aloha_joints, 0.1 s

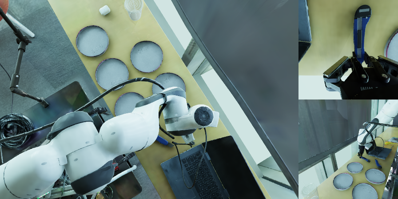R joints -2 65 -8 -78 17 147 -24, 719 -99 39, 8 2 -100, -9 100 1, 28. Camera 500 -61 1185, 7 12 -99, 87 -49 0
[-0.030, 1.131, -0.135, -1.362, 0.294, 2.560, -0.417, 0.31]

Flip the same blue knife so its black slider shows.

[-0.033, 1.184, -0.146, -1.303, 0.295, 2.559, -0.392, 0.00]
